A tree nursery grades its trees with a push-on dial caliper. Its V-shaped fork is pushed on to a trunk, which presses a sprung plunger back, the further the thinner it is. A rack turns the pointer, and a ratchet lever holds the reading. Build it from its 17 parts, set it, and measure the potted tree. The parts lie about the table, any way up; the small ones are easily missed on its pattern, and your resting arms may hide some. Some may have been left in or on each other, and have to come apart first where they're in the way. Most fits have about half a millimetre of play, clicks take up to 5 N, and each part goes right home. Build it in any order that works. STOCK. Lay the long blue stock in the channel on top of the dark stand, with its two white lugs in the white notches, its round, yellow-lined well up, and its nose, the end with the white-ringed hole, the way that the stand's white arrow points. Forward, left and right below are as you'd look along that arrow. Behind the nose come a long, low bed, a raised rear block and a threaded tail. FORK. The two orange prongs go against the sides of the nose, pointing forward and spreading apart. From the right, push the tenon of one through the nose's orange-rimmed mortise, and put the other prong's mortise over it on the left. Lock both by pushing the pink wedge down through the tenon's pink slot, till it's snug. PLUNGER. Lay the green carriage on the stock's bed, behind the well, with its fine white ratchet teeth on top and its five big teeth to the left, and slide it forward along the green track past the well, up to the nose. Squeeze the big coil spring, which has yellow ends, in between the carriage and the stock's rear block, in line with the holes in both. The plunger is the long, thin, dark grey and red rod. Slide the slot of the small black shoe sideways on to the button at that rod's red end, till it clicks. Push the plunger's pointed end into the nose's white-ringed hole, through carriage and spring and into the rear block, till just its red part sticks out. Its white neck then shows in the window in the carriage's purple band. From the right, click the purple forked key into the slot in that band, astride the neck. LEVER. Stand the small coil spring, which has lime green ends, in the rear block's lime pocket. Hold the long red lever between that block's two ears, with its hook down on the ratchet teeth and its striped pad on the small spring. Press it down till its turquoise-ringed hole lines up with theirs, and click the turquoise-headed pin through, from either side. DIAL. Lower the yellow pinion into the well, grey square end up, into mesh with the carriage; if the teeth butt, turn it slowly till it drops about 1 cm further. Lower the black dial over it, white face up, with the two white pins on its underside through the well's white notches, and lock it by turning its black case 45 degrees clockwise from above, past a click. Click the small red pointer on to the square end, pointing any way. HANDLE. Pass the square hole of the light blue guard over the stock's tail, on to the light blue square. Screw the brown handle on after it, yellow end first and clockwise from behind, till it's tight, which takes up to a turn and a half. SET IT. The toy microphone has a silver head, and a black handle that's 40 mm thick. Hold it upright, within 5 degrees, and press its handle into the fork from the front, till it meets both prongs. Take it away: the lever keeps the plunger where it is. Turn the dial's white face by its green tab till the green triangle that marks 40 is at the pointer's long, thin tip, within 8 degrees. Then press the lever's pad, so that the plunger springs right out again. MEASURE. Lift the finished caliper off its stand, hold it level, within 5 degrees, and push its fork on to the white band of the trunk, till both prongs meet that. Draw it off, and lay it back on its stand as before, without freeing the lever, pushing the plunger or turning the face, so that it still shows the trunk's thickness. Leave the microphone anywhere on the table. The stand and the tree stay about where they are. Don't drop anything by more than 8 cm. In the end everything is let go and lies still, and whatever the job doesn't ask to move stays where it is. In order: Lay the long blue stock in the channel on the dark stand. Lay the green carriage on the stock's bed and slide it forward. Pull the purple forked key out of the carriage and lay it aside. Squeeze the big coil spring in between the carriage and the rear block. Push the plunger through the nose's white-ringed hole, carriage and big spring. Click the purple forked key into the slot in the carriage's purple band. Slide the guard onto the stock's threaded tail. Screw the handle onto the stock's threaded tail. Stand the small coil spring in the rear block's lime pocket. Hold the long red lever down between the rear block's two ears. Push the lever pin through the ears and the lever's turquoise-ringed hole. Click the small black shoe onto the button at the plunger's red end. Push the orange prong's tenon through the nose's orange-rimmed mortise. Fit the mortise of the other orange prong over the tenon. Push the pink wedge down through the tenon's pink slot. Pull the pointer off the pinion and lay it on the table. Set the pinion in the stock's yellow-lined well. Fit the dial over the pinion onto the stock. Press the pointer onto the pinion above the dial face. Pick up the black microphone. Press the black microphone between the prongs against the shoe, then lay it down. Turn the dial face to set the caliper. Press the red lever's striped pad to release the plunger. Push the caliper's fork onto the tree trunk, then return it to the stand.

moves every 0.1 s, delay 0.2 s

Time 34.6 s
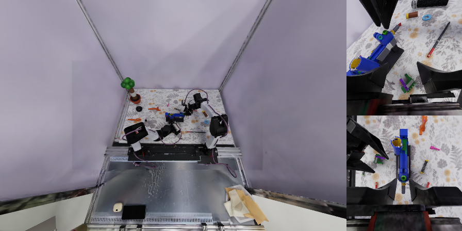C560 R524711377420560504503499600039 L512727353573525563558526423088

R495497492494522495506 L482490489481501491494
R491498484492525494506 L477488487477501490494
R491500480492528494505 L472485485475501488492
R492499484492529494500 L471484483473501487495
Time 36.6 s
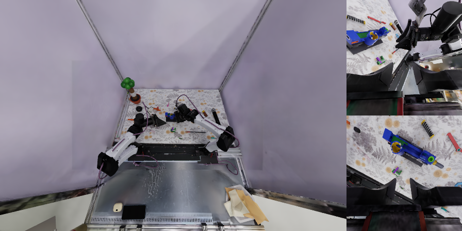C560 R510706355465582546590515541045 L481688342590517541536418455058

R502512495496535493500 L479469480473506483493
R499513494497535494500 L479467480474506483500
R495523491498533494500 L476467485477504484494
R493531491499531494500 L474470489479501485500
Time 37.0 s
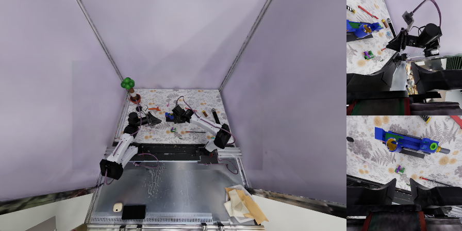C560 R508708352480587546598514516045 L474678340592510538521405475050

R499526496501524494500 L482479491484502490500
R501527501502520494500 L492487491490503494500
R502524505503517494500 L499493491494505497500
R501526505504514494500 L500497494496504498500
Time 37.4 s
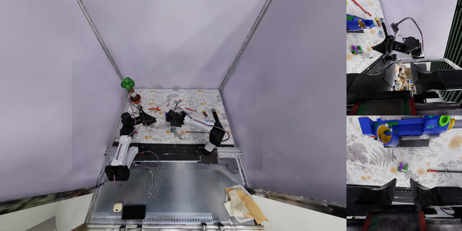C560 R503715346492590542599512494045 L466670339591504540508401491046

R504527505504511493500 L500498496497503499500
R507524506505508493500 L500498497
R509522508505506493500 L499499498
R511523508505505493500
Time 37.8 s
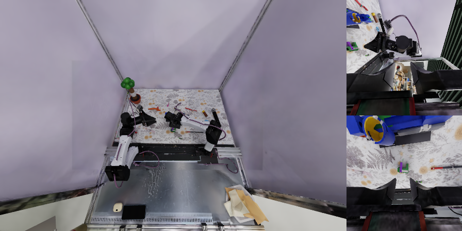C560 R501720345497591541598510485045 L467669337593503537506400493046

R512523508505505492500 L499502501
R512522508505504492500 L500502501
R512521508505504492500 L500501501
R512521508505504492500 L500501501
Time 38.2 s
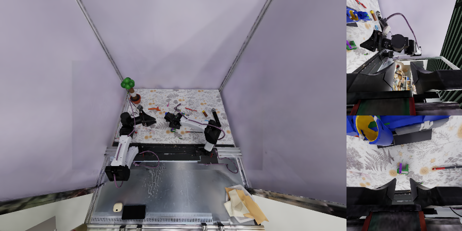C560 R501723345498592540598509483045 L467668336593503535506400494046

R513519508505504492500
R513516508505504493500
R513514508506504493500
R512513507506504493500
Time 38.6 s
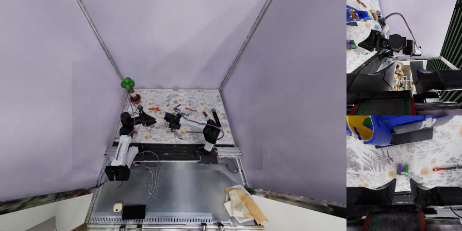C560 R501726346499592540598508483045 L467669336593504535506400495046

R512512507505504493500
R512511508505504493500
R511510507505504494500
R509507506504503495500
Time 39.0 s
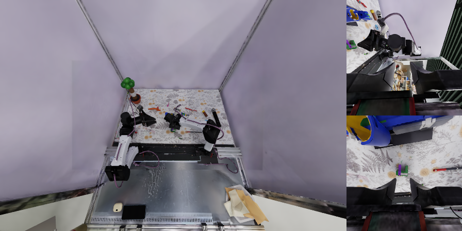C560 R502727346500592540598507482045 L467669336593504535506400495046

R506502505504502497500
R502499504503501499500
R501498502
hold
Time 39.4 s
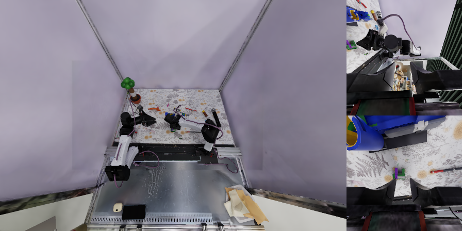C560 R505729347506590543598504480045 L467669337593504536506400495046

hold
R499499498
R499499498
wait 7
R498505502501499499485
R496510506503499498485
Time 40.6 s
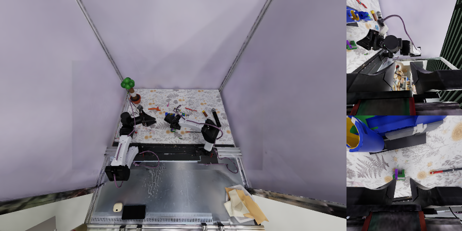C560 R505729348506589544598503479045 L467669337593504536506400495046

R496516507504499498481
R498521508504499496491
R500519507503499496494
R500516508502500497500
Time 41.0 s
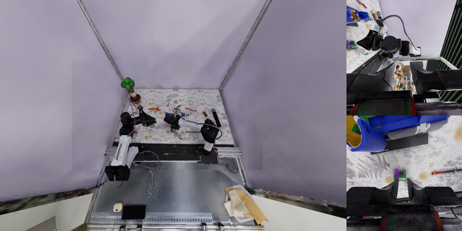C560 R504731348506589546598504480026 L467669337593504536506400495046

R500513509
R501513508
R503514507
R505514507501500497500
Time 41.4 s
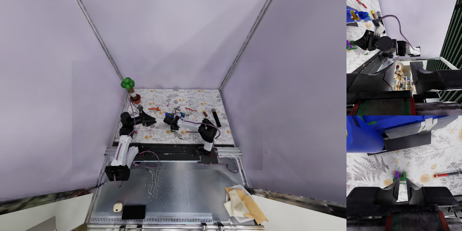C560 R503735349507588546598503480023 L467669337593504536506400495046

R505514507501500497500
R505514507501500497500
R505512507501499497500
R505509507501499497500
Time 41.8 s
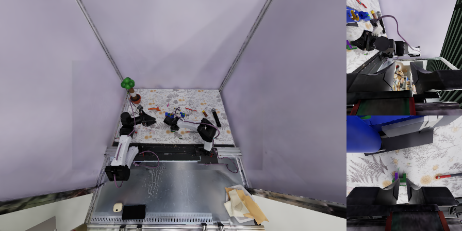C560 R503737349507588546598503480023 L467669337593504536506400495046

R504507507501499497500
R504506507501500497500
R505506507501500497500
R505505506501500497500
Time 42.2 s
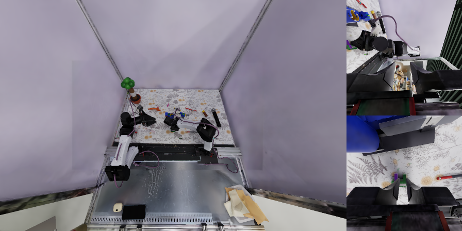C560 R503739349507588546598503480023 L467669337593504536506400495046

R505504506
R503502504
R502501502
hold
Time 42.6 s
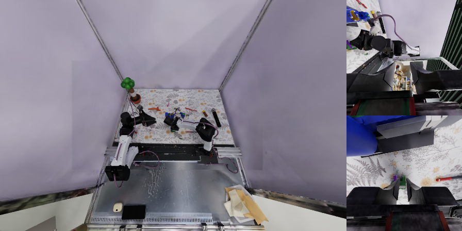C560 R504740350509588547598501480023 L467669337593504536506400495046

hold
hold
hold
R500500500500500500478
R500500500500500500478
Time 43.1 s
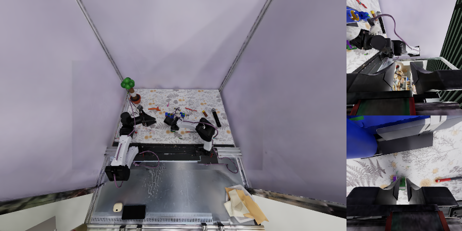C560 R505740350509588547598500481023 L467669337593504536506400495046

R500500500500500500487
R500500500499500500493
R500500500500500500493
R500500500500500500493
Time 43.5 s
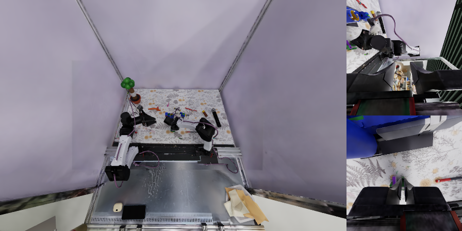C560 R505740350509588547598500481008 L467669337593504536506400495046

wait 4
R502492495499500499493 L514500505500500499489
R503484490498500498493 L528500509500500499489
R503484490498500498493 L527501510500500499493
R496473491499499503493 L516502511498498499500
R487463493501499509493 L503500512498495499500
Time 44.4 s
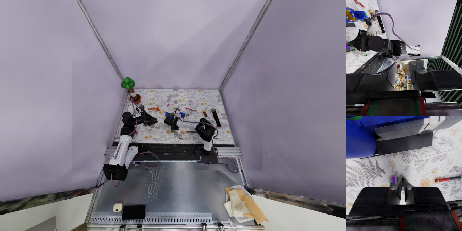C560 R506740350511588546598498481009 L471668336595503532506400492036

R479453494503498518493 L499499507498496499500
R472445495504497526493 L499500504498497499500
R469442494504496531493 L499500503498498499500
R469445493503495532493 L500500502498498499500
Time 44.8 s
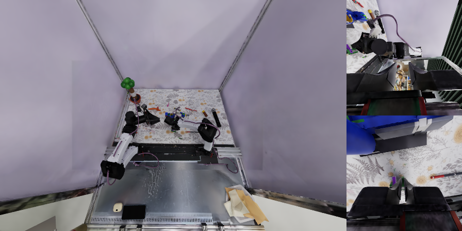C560 R506734349508588547598501481009 L474669338594503534506401492036

R471453492502494532493
R472458493502493533493
R475461494503493534493
R475460496503493534493
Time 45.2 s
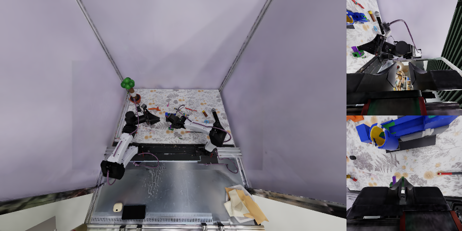C560 R500721347484585551595527485009 L474669339594503535506400493036

R473457496504493535493
R472454497505493536493 L500502499
R472451496505493537493 L500502500
R472447496505493537493
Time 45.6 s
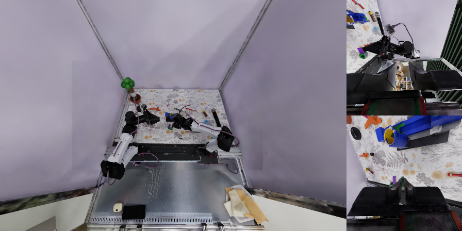C560 R498715346463577552586550488009 L474669339593503536505400494036

R471443496505493538493
R472441495506492539493
R474440494506492539493
R475439494507492540493
